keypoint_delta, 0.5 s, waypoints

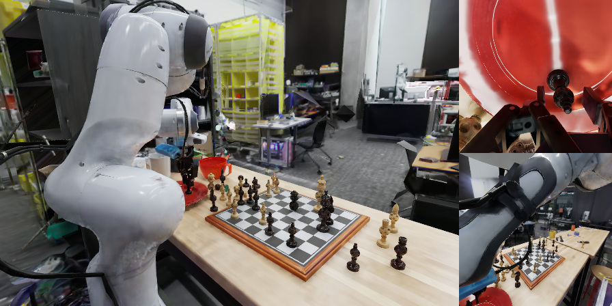R -182 381 969, 1 100 1, -66 -1 75, 41. Camera 431, -1 26 97, 100 3 0

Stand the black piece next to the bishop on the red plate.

R600389430492499492504499501
